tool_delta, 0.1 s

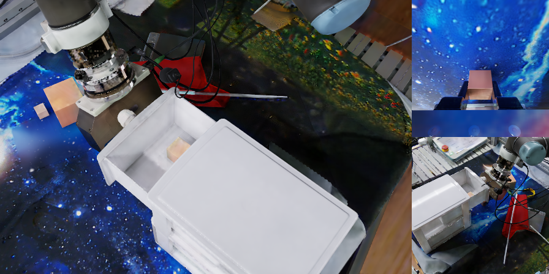R -90 722 382, 32 90 -31, 69 0 72, 30. Camera 754, 3 87 49, 100 -4 0

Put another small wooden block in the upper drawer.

R501499478500500500489
